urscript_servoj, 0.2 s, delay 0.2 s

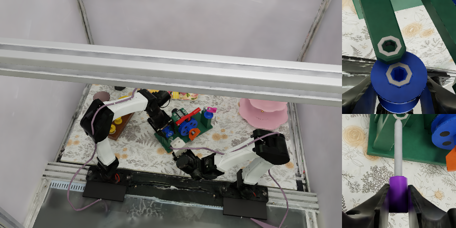R joints 94 76 28 10 55 11, 112 -13 106, 79 52 -34, 62 -70 35, 18. L joints -39 88 64 -52 16 -80, 195 53 119, 4 -34 -94, 63 -72 29, 39. Camera -585 -59 1262, 62 8 -78, 13 -99 0
servoj([1.6441, 1.3248, 0.4914, 0.1770, 0.9635, 0.1837]) # right
rq_move(202) # right
servoj([-0.6771, 1.5424, 1.1165, -0.8991, 0.2795, -1.4014]) # left
rq_move(140) # left

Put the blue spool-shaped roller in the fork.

servoj([1.6453, 1.3256, 0.5105, 0.1438, 0.9776, 0.1996]) # right
rq_move(255) # right
servoj([-0.6777, 1.5545, 1.0896, -0.8589, 0.2783, -1.4023]) # left
rq_move(255) # left
